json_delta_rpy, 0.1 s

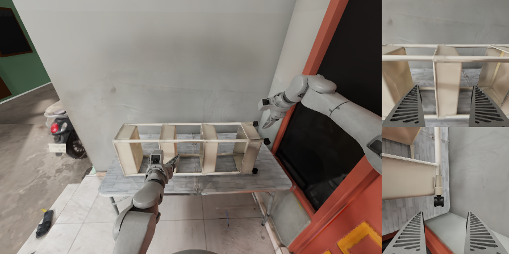R 788 -394 303, 63 0 -78, 78 0 63, 100. L 592 139 203, 94 0 -35, 0 -100 0, 119. Base. Camera 41 24 733, 84 -2 -55, -1 -100 1

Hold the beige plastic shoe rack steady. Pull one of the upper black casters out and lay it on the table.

{"right": {"position": {"x": 0.4, "y": 1.6, "z": -2.1}, "rotation": {"roll": 0.1, "pitch": -0.2, "yaw": -0.1}, "grip": 0.50}, "left": {"position": {"x": 5.9, "y": -2.1, "z": -0.6}, "rotation": {"roll": 0.0, "pitch": 0.0, "yaw": -0.1}}}
